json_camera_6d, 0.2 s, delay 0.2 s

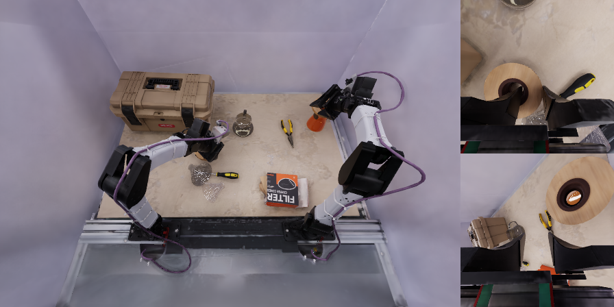R 376 -198 857, -21 -35 91, 76 53 38, 52. L -80 0 918, 45 7 89, 65 65 -38, 44. Camera 854, 1 -48 -88
{"right": {"position": [0.376, -0.198, 0.857], "rotation": [0.617, -0.772, -0.155, 0.759, 0.531, 0.376], "gripper": 0.052}, "left": {"position": [-0.080, 0.000, 0.918], "rotation": [0.607, -0.755, -0.249, 0.654, 0.653, -0.383], "gripper": 0.044}}

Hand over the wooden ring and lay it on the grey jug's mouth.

{"right": {"position": [0.255, -0.151, 0.807], "rotation": [0.584, -0.804, 0.114, 0.379, 0.394, 0.837], "gripper": 0.048}, "left": {"position": [-0.054, 0.013, 0.843], "rotation": [0.802, -0.402, -0.442, 0.147, 0.849, -0.508], "gripper": 0.000}}
